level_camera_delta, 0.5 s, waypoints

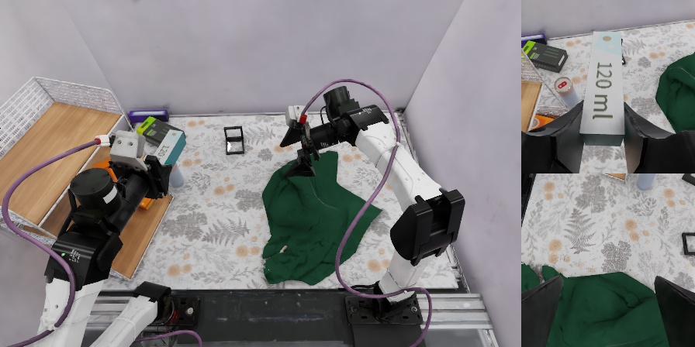R 48 627 457, -91 41 -6, -8 -3 100, 92. L -241 527 370, 20 20 96, 98 -1 -20, 35. Camera 903, -2 84 55, 100 3 0

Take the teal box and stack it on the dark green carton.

R455477455495471502499 L543511491512547495465
